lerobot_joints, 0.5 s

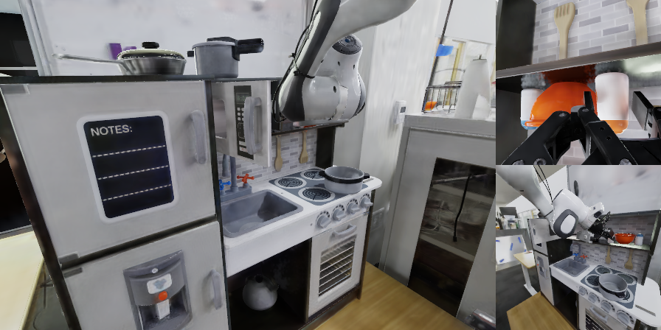R joints -1 34 -17 -110 18 200 -3, 761 -272 240, 75 -39 -54, 45 89 -1, 44. Camera 157 332 342, 80 -51 -30, -55 -84 -4
{"j1.pos": -0.8, "j2.pos": 34.2, "j3.pos": -16.7, "j4.pos": -109.9, "j5.pos": 18.1, "j6.pos": 199.5, "j7.pos": -3.5, "grip.pos": 49}

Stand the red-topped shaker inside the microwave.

{"j1.pos": -1.0, "j2.pos": 34.8, "j3.pos": -16.6, "j4.pos": -109.1, "j5.pos": 17.8, "j6.pos": 199.3, "j7.pos": -2.8, "grip.pos": 50}
